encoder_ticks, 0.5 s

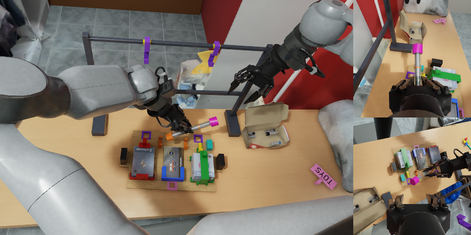R joints 61 39 -87 99 24 23 -71, 463 -123 264, 4 33 -94, 38 87 32, 66. L joints 133 54 -77 -95 -73 10 35, 442 3 119, -5 -65 -76, -100 0 7, 21. Camera 15 232 873, 53 -20 -83, -16 -98 14
2747,2492,1054,3180,2321,2308,1238,66,3566,2664,1173,964,1216,2167,2444,21

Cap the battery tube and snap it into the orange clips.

2747,2492,1054,3180,2321,2308,1238,66,3533,2818,1237,980,1358,2314,2452,8
